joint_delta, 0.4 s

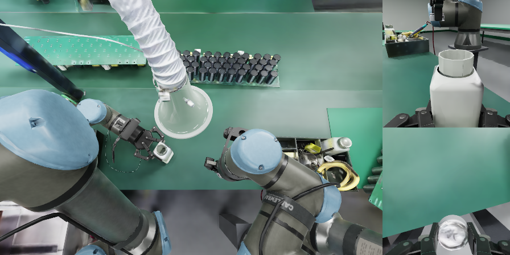R joints -34 -59 -137 -73 92 72, 252 -108 168, 0 0 -100, -28 -96 0, 42. L joints -64 -120 -118 -104 57 170, 333 102 55, -50 -83 -24, -85 52 0, 52. Camera 189 -1 790, 32 0 -95, 0 -100 0

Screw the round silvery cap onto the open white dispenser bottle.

R500500500500500500460 L499539507453500499460
